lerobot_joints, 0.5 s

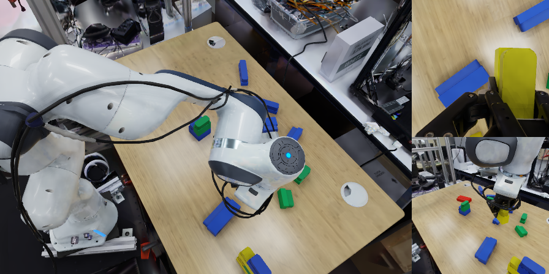R joints -19 -2 -4 -129 18 123 67, 479 -144 194, 4 26 -97, 98 -19 -1, 32. Camera 244 -407 978, 19 50 -85, 94 -35 0
{"j1.pos": -19.3, "j2.pos": -1.6, "j3.pos": -3.6, "j4.pos": -129.4, "j5.pos": 18.3, "j6.pos": 122.9, "j7.pos": 67.1, "grip.pos": 36}

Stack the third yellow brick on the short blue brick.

{"j1.pos": -23.1, "j2.pos": -0.4, "j3.pos": -8.2, "j4.pos": -123.6, "j5.pos": 14.6, "j6.pos": 115.7, "j7.pos": 54.0, "grip.pos": 0}
